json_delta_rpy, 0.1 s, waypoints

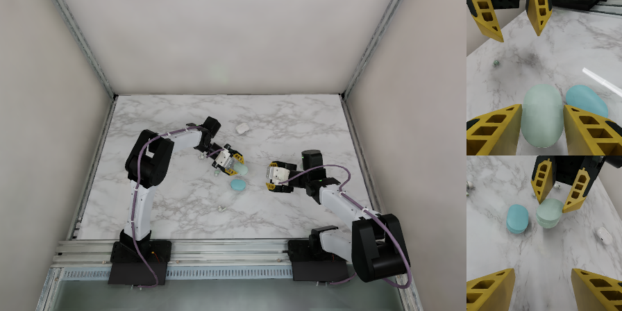R 249 -147 101, 39 73 -56, 89 -13 45, 55. L 295 -36 80, -38 -82 -43, -74 55 -39, 40. Camera -167 -6 951, 51 -1 -86, -1 -100 1

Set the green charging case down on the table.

{"right": {"position": {"x": -0.3, "y": 0.2, "z": 2.7}, "rotation": {"roll": 0.0, "pitch": -0.5, "yaw": 0.4}}, "left": {"position": {"x": -8.8, "y": -23.7, "z": 16.1}, "rotation": {"roll": -0.9, "pitch": -5.4, "yaw": -2.3}, "grip": 0.37}}
